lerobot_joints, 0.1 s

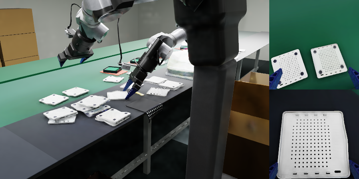R joints -53 -15 82 -89 -13 55 -35, 324 142 12, 44 47 -77, 74 -68 1, 103. L joints -41 79 -54 -106 31 33 30, 518 307 172, 75 -13 -64, -17 -99 1, 102. Camera -445 1022 454, 59 -73 -34, -78 -63 0
{"right_j1.pos": -53.5, "right_j2.pos": -14.6, "right_j3.pos": 81.7, "right_j4.pos": -89.2, "right_j5.pos": -12.6, "right_j6.pos": 54.8, "right_j7.pos": -35.0, "right_grip.pos": 99, "left_j1.pos": -40.9, "left_j2.pos": 79.2, "left_j3.pos": -53.7, "left_j4.pos": -106.1, "left_j5.pos": 31.3, "left_j6.pos": 32.7, "left_j7.pos": 29.8, "left_grip.pos": 99}

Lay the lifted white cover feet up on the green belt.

{"right_j1.pos": -53.6, "right_j2.pos": -15.0, "right_j3.pos": 81.6, "right_j4.pos": -88.9, "right_j5.pos": -13.1, "right_j6.pos": 53.9, "right_j7.pos": -35.3, "right_grip.pos": 87, "left_j1.pos": -40.9, "left_j2.pos": 79.2, "left_j3.pos": -53.7, "left_j4.pos": -106.1, "left_j5.pos": 31.3, "left_j6.pos": 32.7, "left_j7.pos": 29.8, "left_grip.pos": 100}
